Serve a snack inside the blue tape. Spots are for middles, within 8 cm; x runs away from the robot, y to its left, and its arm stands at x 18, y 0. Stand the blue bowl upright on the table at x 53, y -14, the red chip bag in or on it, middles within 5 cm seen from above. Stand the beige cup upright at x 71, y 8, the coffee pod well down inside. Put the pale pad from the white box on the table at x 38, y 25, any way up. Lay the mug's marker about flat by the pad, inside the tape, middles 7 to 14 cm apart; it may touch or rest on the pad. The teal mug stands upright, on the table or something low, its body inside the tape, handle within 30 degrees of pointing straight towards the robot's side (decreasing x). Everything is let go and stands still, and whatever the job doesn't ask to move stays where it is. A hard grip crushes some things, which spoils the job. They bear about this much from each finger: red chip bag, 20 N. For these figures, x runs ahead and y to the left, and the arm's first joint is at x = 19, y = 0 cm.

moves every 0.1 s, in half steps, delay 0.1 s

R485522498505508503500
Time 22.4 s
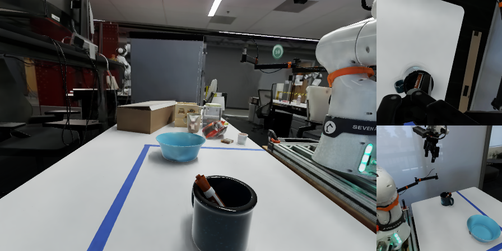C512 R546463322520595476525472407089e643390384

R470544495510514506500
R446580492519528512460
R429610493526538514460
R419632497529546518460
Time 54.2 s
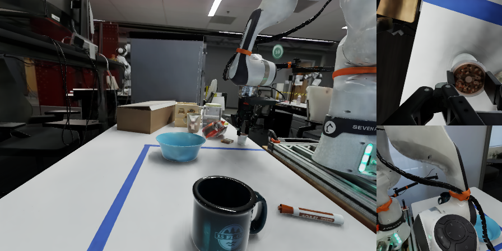C512 R567553459500600500405500469040e587393400

R501502498500500500460
R501500498500500500460
hold
hold
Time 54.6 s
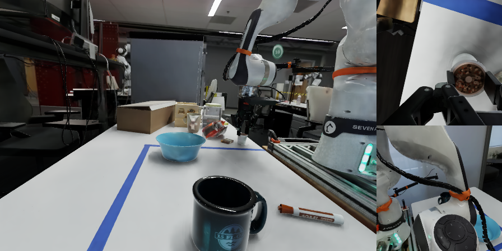C512 R567553459500600500405500469040e587393400

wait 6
R501480498
R501458498
R494422501
R486388496
R456362506496504507490
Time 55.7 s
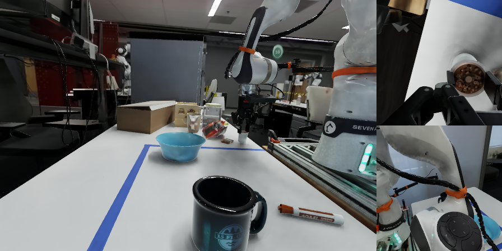C512 R568547462504600502406505466040e592391397

R433348517495506508490
R409356540495506508490
R399368559497506505490
R388404576
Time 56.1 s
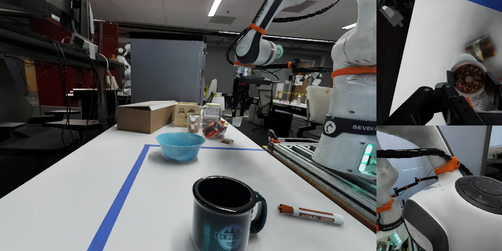C512 R558530466499600501406500467040e605386393

R381436588498504496490
R372470594497504493490
R367496603496500491490
R364516611497500489490
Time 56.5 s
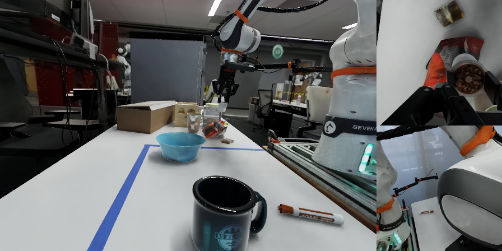C512 R541518478495600501405496469040e598388394

R362528614497498489490
R372532611497498489490
R382532605498498492490
R408526586498498492490
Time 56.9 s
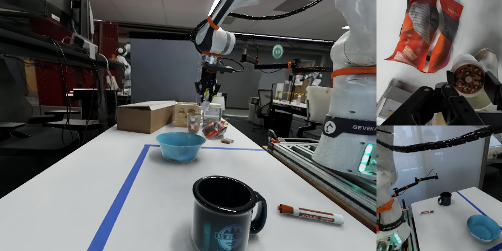C512 R520521493498600501405498469040e576399401

R430518567497498493490
R456506543
R472496525
R485490512
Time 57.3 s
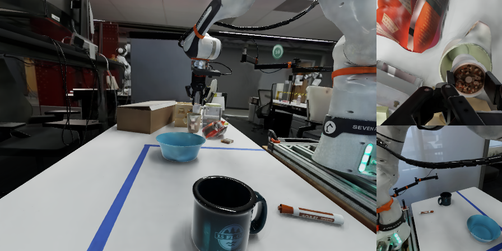C512 R512525501501600501405501468040e566407406

R491486504
R491486499
R491488499
R493490500
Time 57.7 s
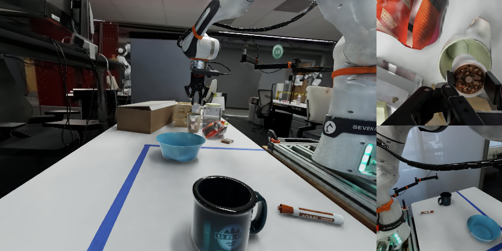C512 R511524502501600500405501468040e566408407

R496494500
hold
hold
hold
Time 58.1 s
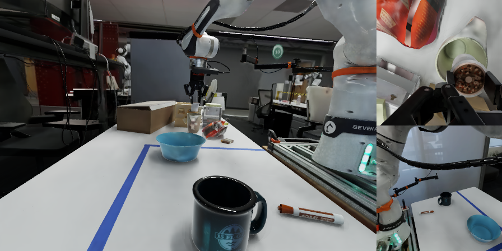C512 R511523502501600500405500468040e566408407

hold
hold
hold
hold
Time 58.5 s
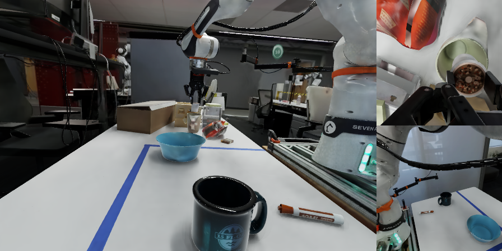C512 R511524502501600499405501468040e565409407

hold
R498514503
R497528505
R499544506
R497554508
R496560510
R496562510
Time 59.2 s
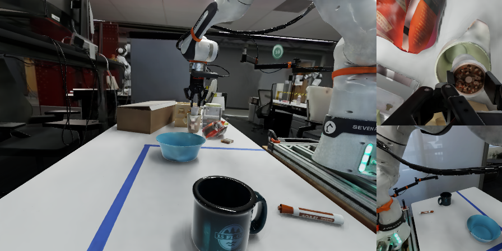C512 R511529501501600498405500468040e564411408

R496556510
R496548510
R496538510
R495532511
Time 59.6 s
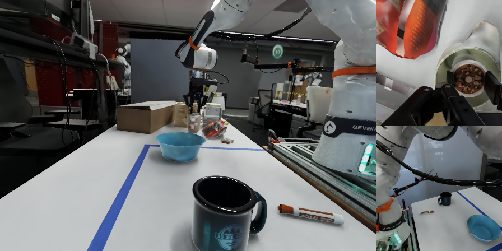C512 R511538501502600498405501468040e561415410

R495530511
R496530510
R496522510
R496514510
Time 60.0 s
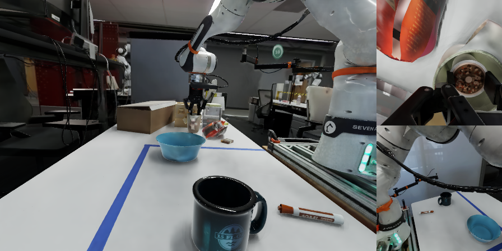C512 R511542501501600498405501468040e560417411

R495506508
R495502508
R496500507505500503514
R499500506
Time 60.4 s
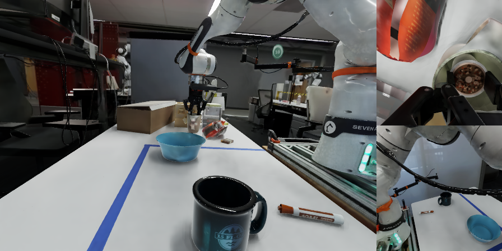C512 R510543502501600499405501468040e559418412

hold
R504502498500500500496
R505502496
R503502495
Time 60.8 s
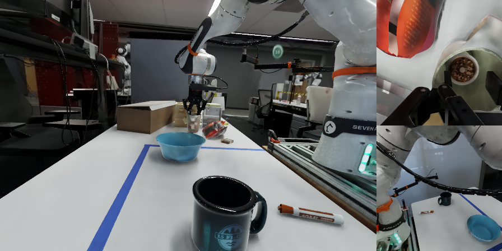C512 R510543503500600500405500468042e559418412

R503502495
R503500495
R502500497
R500500500
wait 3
R500480500
R500462500
R494444499502500497500
R490428496504500490500
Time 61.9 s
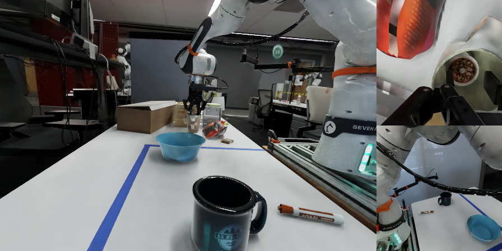C512 R510542503500600500405500468042e560417411

R469438485503500483500
R450452474505502477500
R449488475507504478500
R460520482507504478500
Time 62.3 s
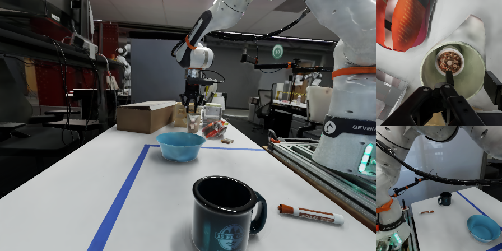C512 R503535499503600501406503467042e559416409

R485546498507504481500
R506558513506504483500
R513552520504504486500
R511540524506506490500
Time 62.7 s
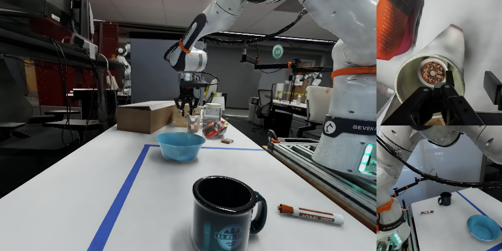C512 R501543497508600501406508466042e555420408

R502520523507506493500
R497504519506504494500
R494496517505504496500
R495492516505504496500
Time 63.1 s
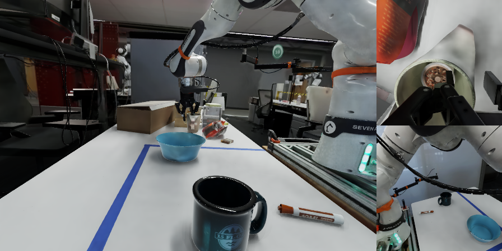C512 R502546498510599502406510467042e554423409

R496492514503504495500
R497494512503504495500
R500496512503504495460
R504498509501502494460
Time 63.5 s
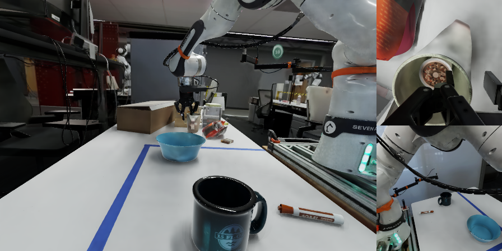C512 R501545499510599504406510468039e553423409

R505500503500502496461
R504500500499500497471
R504498498499500497481
R502498497498500499492
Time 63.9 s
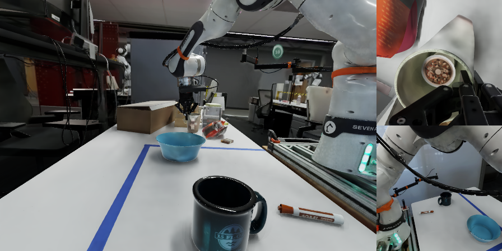C512 R502545500512599504406512469006e553424409

R499498497500500500494
R499498497500500500494
R498498499500500500494
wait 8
R501476498
R501454498
R498416480500498500494
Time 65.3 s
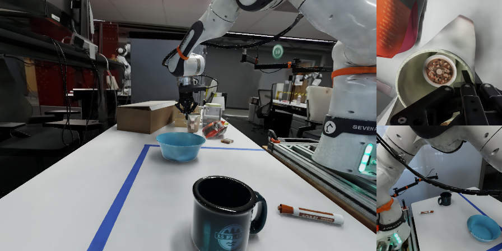C512 R501544500513599504406513469005e553423408

R497382460499496502494
R491372412498492503494
R491374372497490505494
R493406330495486504494
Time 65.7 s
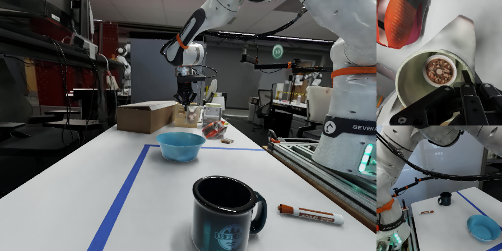C512 R498528495513599506407514466005e557415402

R496434306495484504494
R501464295495484504494
R504482297495482504494
R503494303497482505494
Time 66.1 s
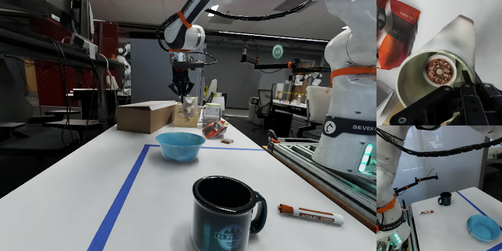C512 R493520468514599506410515458005e564404391

R503498308497482508494
R499498310497484508494
R496498311496484510494
R494496310496482510494
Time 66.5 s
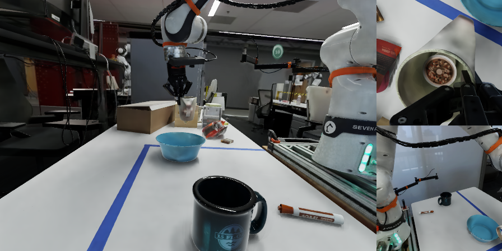C512 R491520441514599507414516451005e571397382

R493494312496482510494
R494494314497482508494
R493494316497482508494
R492494318497484508494
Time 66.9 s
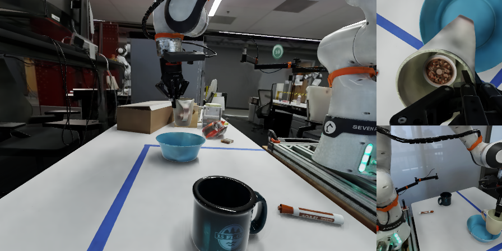C512 R488520414513599508419516444005e577394377

R491494319497484508494
R489496323497484508494
R490496324496482507494
R489502326497482505494
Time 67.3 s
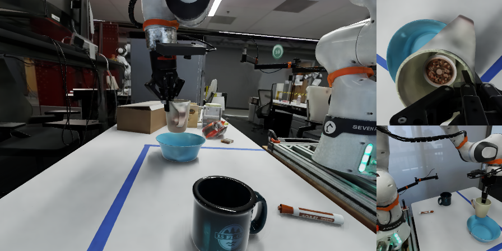C512 R484520386512599509423515438005e579393371

R487506329497482505494
R483520331497482505494
R476536336498484503494
R474568354498484503494
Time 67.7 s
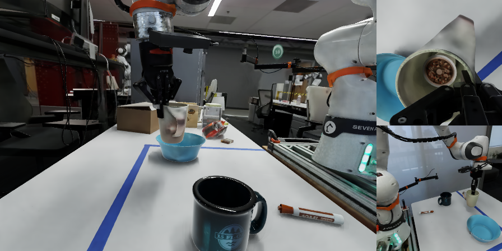C512 R483521363510599510429514431005e578393366

R471594369498486503494
R476610407496490502494
R478614437494496501494
R482592465
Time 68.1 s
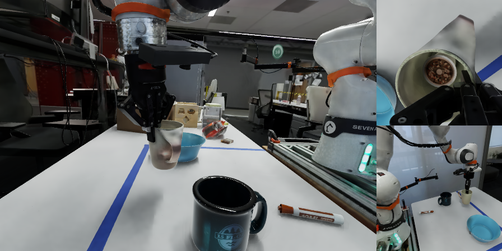C512 R481534344509599512434515426005e571399358

R484568480494502501494
R486546484493502503494
R489532484493500503494
R492520483492500502494
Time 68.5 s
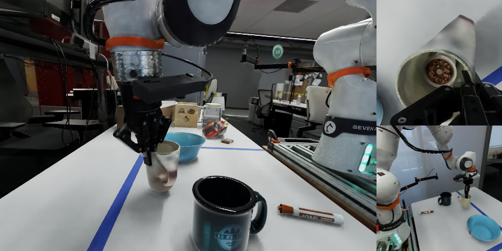C512 R480543344509599513435516426005e566404354

R493512484492500502494
R493508484491502504494
R496506483491500504494
R498506485492500502530
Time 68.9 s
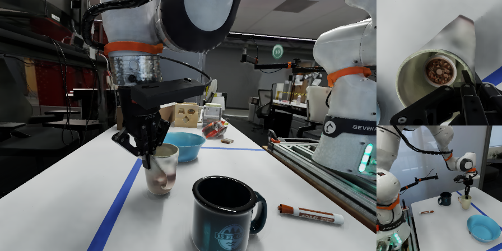C512 R480544344509599513434516426005e565405354

R498506485492500502530
R500506488492500502528
R500504496494498501518
R503504499497498501508
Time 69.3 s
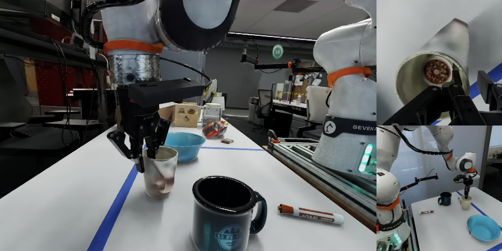C512 R479544342508599510433513426035e565405354

R505504503
R506504501
R507502500
R504500500
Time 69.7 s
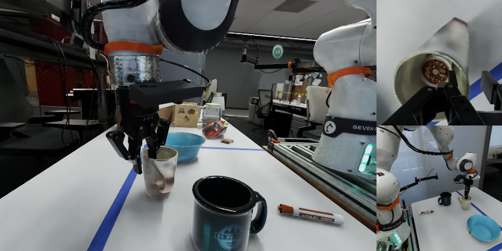C512 R479545342508599509434512426036e564405354

hold
hold
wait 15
R501474498
R498448496
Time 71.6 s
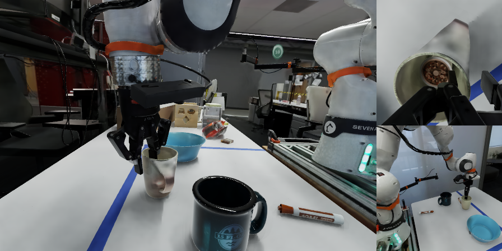C512 R479545342508599509434512426036e566404355

R492408509502504497500
R490378524503508492500
R482406578507520485500
R475446626510532480500
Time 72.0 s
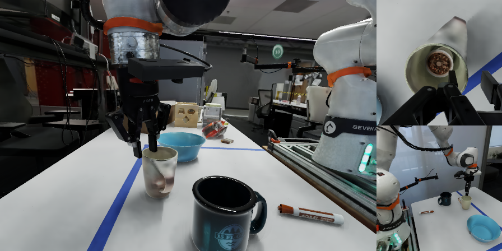C512 R478531344510599508432513428036e568401358

R471492663515542476500
R465522679517546473500
R459538678520548472500
R455544670520548472500
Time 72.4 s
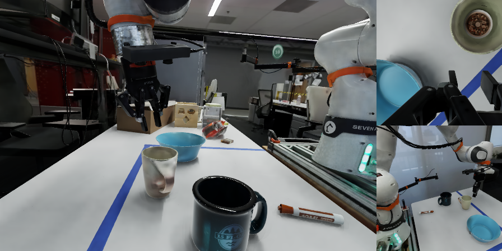C512 R477528371523597510421525444036e565402363

R452544656521546473500
R449542645523542474500
R453536612520534479500
R458530582518526483500
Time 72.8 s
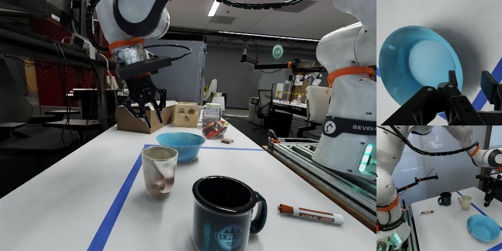C512 R474532396536592512415538463036e555411367

R465524541512518489500
R472516515510512492500
R477512500506508494500
R482508496505506496500
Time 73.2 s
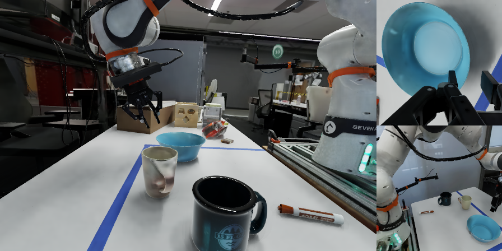C512 R472534402540591513415542469036e549417368

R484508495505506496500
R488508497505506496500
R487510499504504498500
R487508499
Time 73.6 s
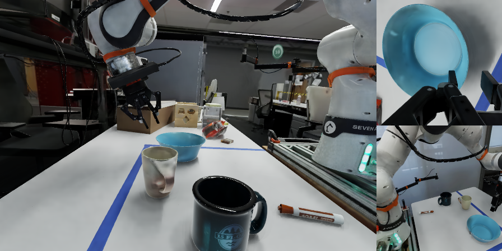C512 R471535401542590514415544471036e548419368

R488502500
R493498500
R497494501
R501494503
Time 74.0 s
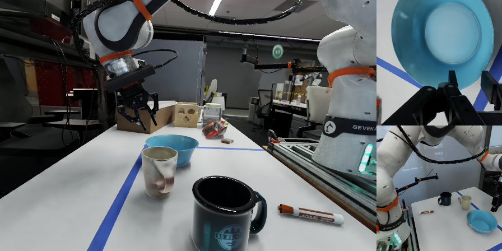C512 R470536401542590514415544472036e547421368

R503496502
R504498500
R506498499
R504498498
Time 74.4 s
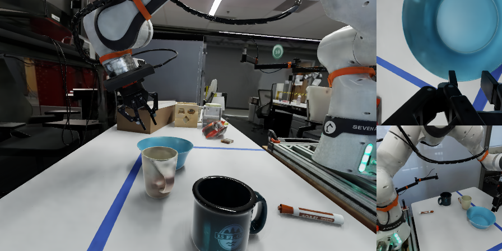C512 R469535401542590514415544472036e546421368

R504498498
R504498498
R504498498
R487502483499510502500
R469506466499520502500
R446512447500534500500
R424520436501542498500
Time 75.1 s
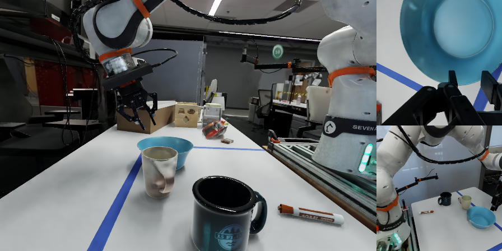C512 R468534397542590509412543478036e545423368

R435544450503536499500
R454568469504528498500
R481580488504516498500
R501580498504510498500
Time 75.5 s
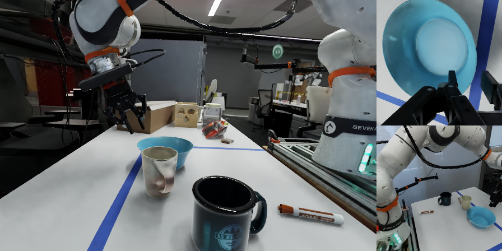C512 R462540390544590502410544492036e541430368

R506570501
R505562503
R506552501
R506544501
